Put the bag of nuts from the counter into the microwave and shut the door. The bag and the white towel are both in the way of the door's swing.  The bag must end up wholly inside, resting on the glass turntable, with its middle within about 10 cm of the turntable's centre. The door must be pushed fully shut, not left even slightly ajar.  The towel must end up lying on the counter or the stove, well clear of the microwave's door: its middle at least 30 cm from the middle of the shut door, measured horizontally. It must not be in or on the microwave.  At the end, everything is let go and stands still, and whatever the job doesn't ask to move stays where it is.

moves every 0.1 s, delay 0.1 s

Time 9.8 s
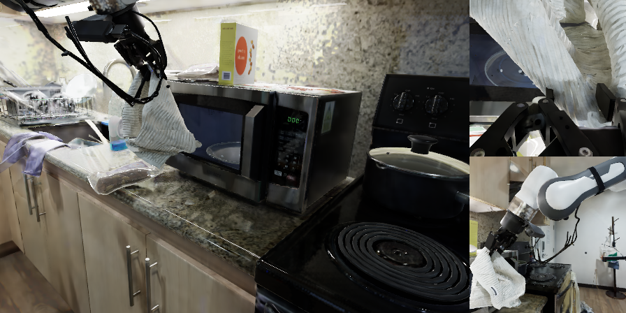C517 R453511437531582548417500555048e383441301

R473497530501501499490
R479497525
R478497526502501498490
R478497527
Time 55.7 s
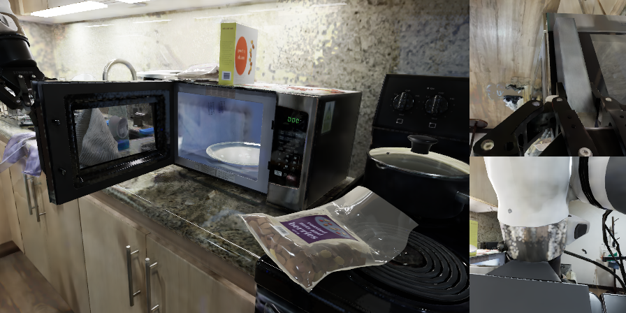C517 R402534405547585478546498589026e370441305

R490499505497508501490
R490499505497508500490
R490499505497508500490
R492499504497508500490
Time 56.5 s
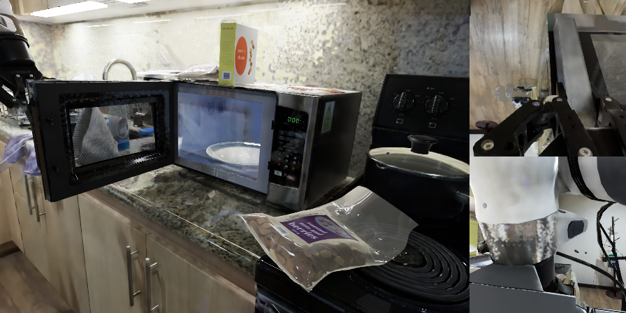C517 R398534408546585475551498586026e369443309

R498499499497505500537
R499499498498504500537
R499499498498503500537
R501501502500502500528
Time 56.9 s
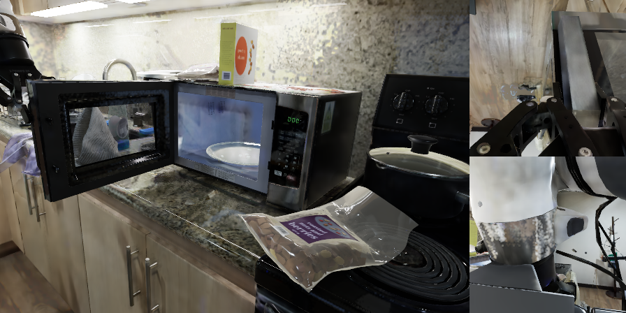C517 R397533406545585472553500585039e369443310

R505504504501501500518
R506506504501501500509
R506506504
R503505504
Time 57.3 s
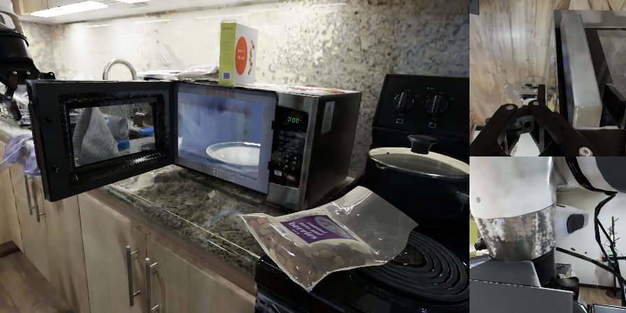C517 R397533406545584470555500584062e370443310

R501503504
R500501504
R499499503
R500499501
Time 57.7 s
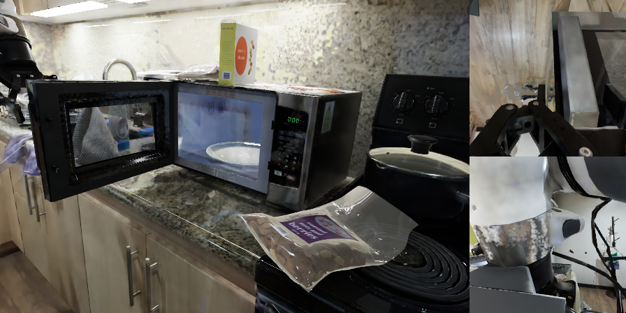C517 R398534407544585471555500584062e370444311

hold
hold
hold
R501499499
R501499499
R501499499
R501499499
R501499499
R501499499
R501499499
R501499499
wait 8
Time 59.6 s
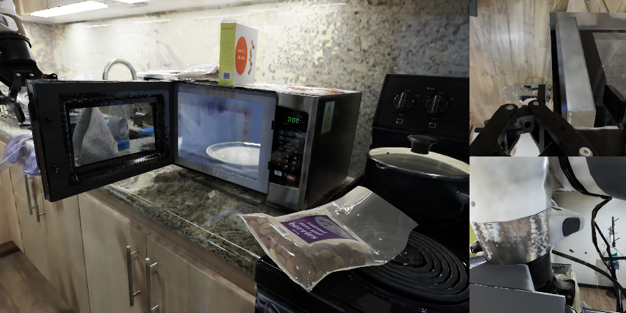C517 R398534408545585471555499584062e370444311

hold
R497477501500499501500
R493454504500498501500
R497433502502492505500
R501421499503486510500
R514437490505488512526
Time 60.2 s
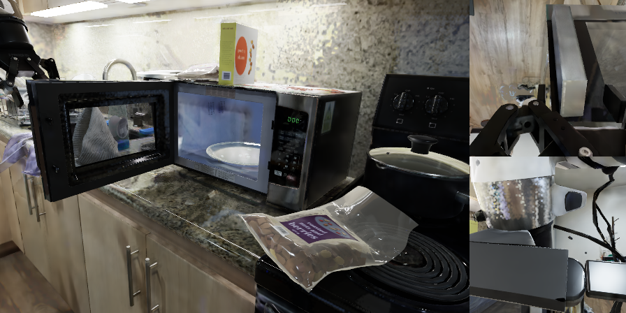C517 R398522408545586475552497585062e369442307

R526457482507493514526
R534477479507497514523
R538497479508501512513
R538508480508504511500
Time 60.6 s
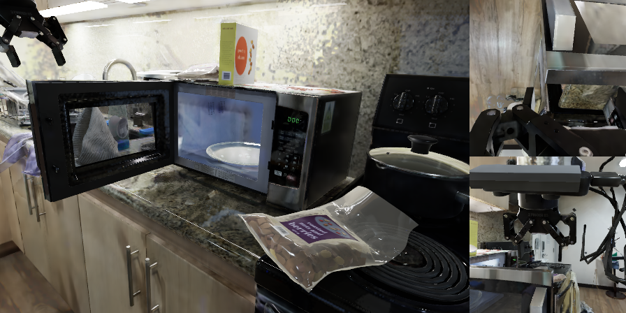C517 R407507404538591485548495588086e370438295

R537514480508506511500
R524512486506504509500
R525511486507505509500
R526509486508506509500
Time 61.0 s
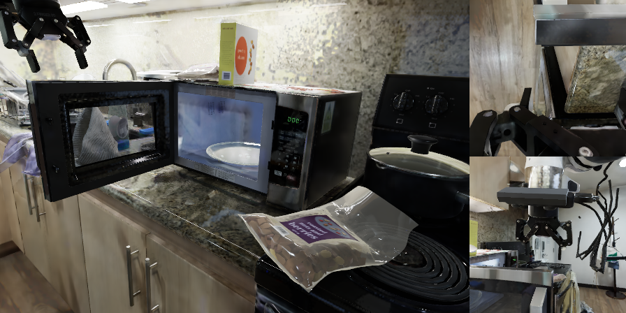C517 R419509399531595489555492583088e371437289

R531510484509507509500
R525507487507505508500
R526507486507505508500
R527508487508505508500
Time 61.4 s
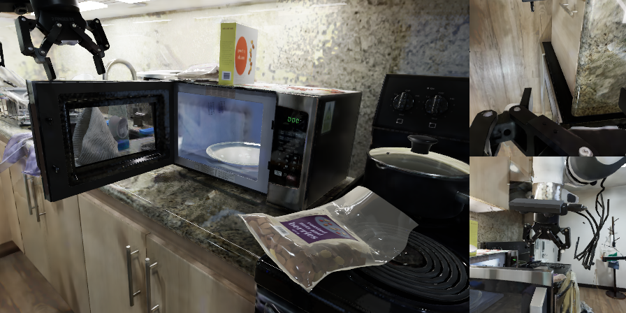C517 R429512394525597494563489577088e372436285

R532509485509506508500
R525507488507504507500
R526508487507504506500
R527508486507505506500
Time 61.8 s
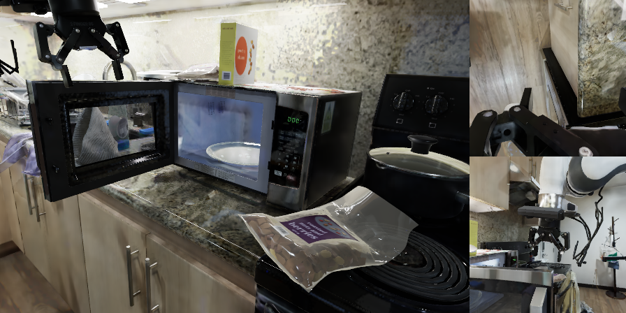C517 R439514389520598499569487572088e373436282

R531510484508506506500
R525507487506504505500
R526508486506504504500
R527508485506504503500
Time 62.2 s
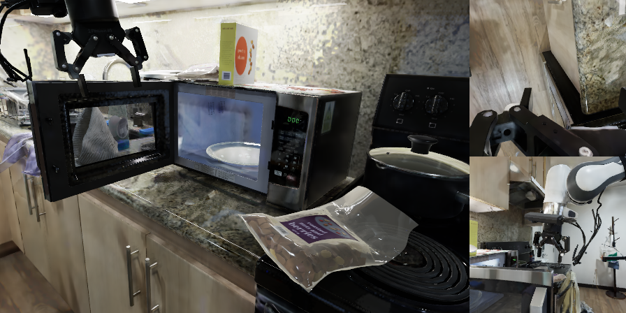C517 R450517383517599503575485564088e374436280

R531510482506505503500
R524508486505503503500
R525508484504504502500
R526509484504504501500
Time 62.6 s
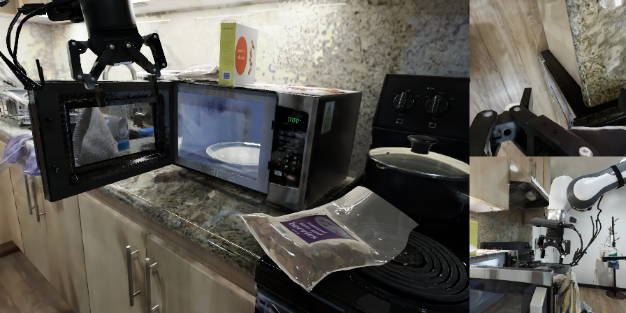C517 R459520377516598506579483558088e375436279

R531510481504505501500
R525508485504503501500
R527509484503503500500
R528511483503504500500
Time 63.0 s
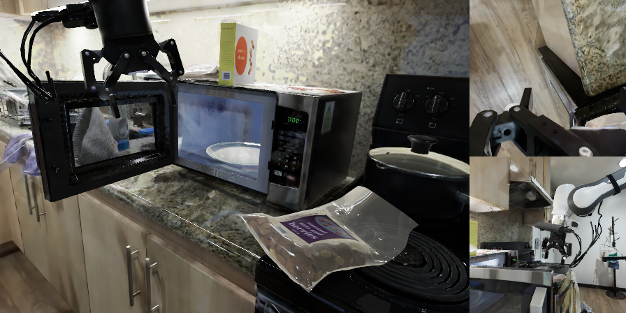C517 R467523370518598508583481553088e376436278

R533513480503504499500
R527511485502503499500
R530511483502503499500
R532512483501504499500
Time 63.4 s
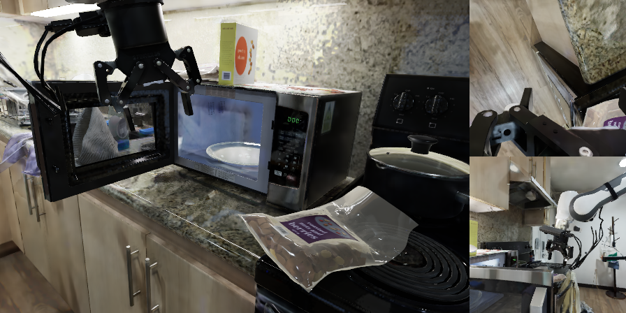C517 R475526363520598509586478547088e377436277

R537513479501504498500
R531511484501503499500
R532512483501503499500
R534513483501504498500
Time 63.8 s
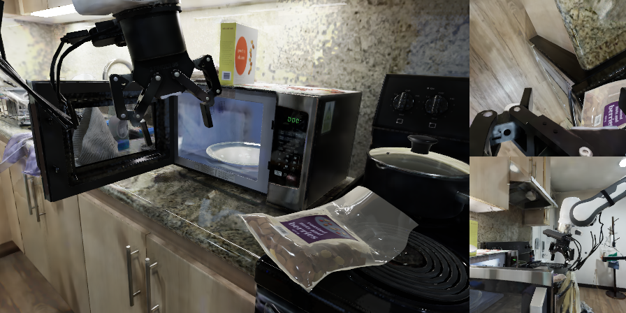C517 R484529356522597509588476541088e379436278

R538514480501505498500
R531512484501503499500
R533512483501503499500
R535512483501504498500
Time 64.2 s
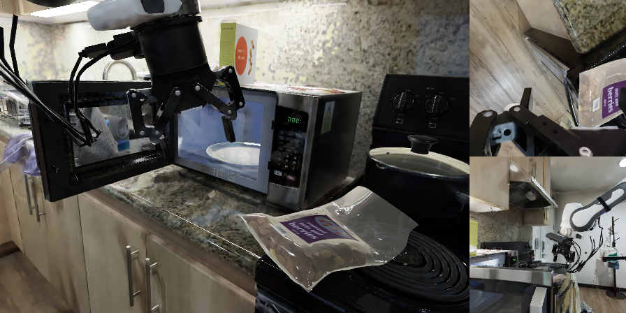C517 R493533349525597508590474535088e381437280

R538512481502504498500
R533510485501503499500
R531509487501503499500
R529507491
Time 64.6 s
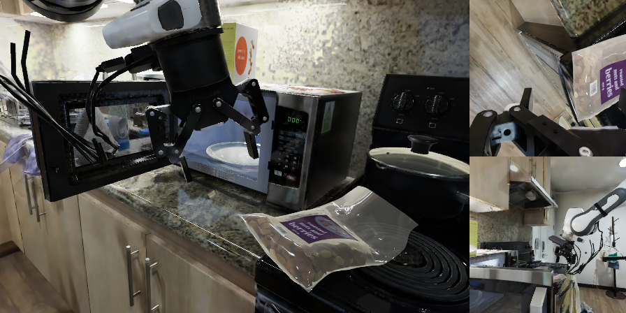C517 R501536342527596508591472530088e384437282

R528506493501502499500
R527505494
R524504496500501499500
R522503498
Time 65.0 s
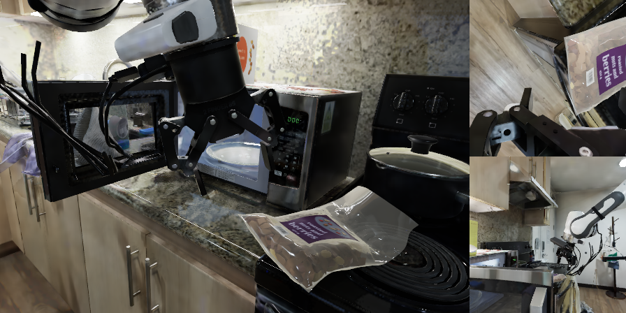C517 R506538338529595508592470526088e386438284

R520502499500500499500
R519502499
R519501499500500500500
R519501499
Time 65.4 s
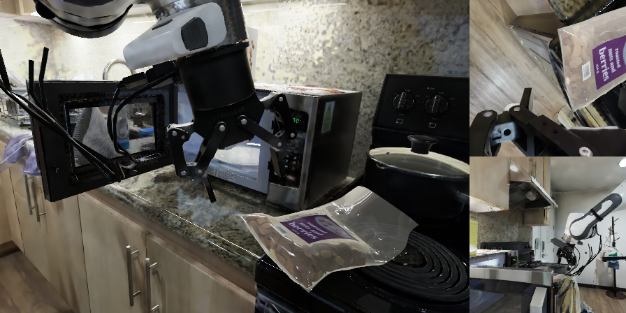C517 R508539336530595508592469524088e387438285

R517501500
R515500502
R512500503
R511499504
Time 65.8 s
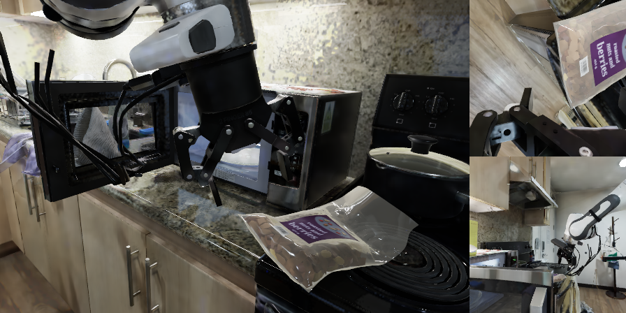C517 R510540335530595508592469523088e389439286

R511499504
R511499504
R509500504
R506501502
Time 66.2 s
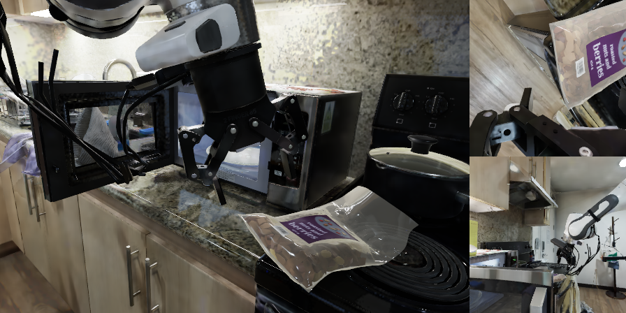C517 R512540336530595508592469524088e389439286

R503501501
hold
hold
R497499499
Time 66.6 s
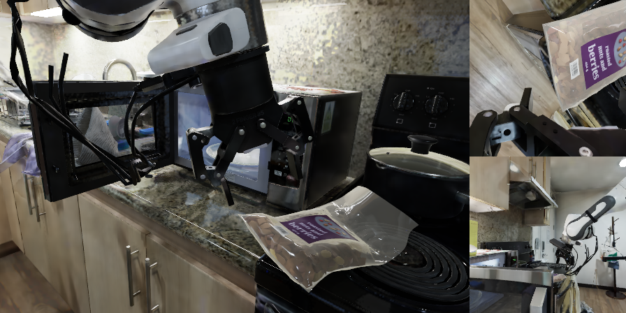C517 R514540336530595508592469525088e391440288

R497499499
R497499499
R497499499
R498499500
